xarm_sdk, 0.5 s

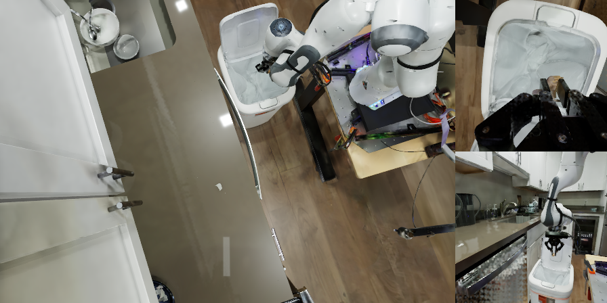R 346 -213 -165, -1 2 -100, 98 21 -1, 19. Camera 668 222 1149, -4 -11 -99, -95 30 0
arm.set_servo_cartesian([346.1, -212.8, -165.2, -179.5, -1.5, 101.9])
arm.set_gripper_position(181)

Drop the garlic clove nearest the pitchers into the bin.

arm.set_servo_cartesian([351.0, -234.1, -188.4, -179.9, 0.1, 102.7])
arm.set_gripper_position(4)
